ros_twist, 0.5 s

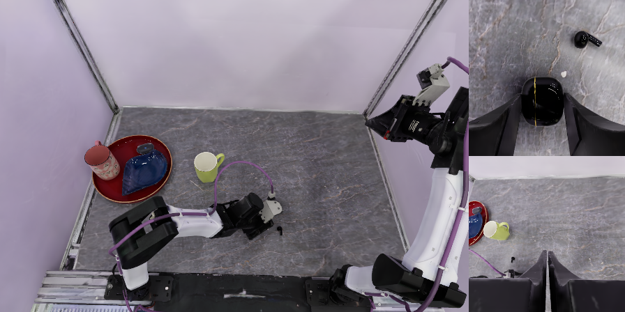R 336 -312 430, 83 38 -40, 24 -90 -35, 0. L 210 -63 21, 29 -61 -73, -91 -42 -1, 45. Camera -101 24 939, 54 0 -84, 2 -100 1

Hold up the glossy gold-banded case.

right_twist: {linear: {x: 0.000, y: 0.000, z: 0.000}, angular: {x: 0.00, y: 0.00, z: 0.00}}
right_gripper: {position: 0.000}
left_twist: {linear: {x: 0.023, y: 0.046, z: -0.004}, angular: {x: 0.00, y: 0.00, z: -0.13}}
left_gripper: {position: 0.022}
